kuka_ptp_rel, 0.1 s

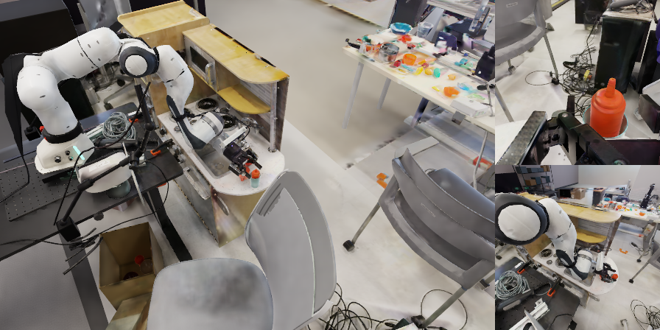R joints -8 71 -14 -86 -110 131 -17, 622 -395 87, 29 -91 -29, -95 -31 0, 69. Camera 96 -1190 1118, 36 59 -72, 85 -53 0

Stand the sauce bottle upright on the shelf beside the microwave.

PTP_REL {A1 -0.04, A2 0.09, A3 -0.06, A4 0.09, A5 -0.04, A6 0.06, A7 0.05}
GRIP(69.6)
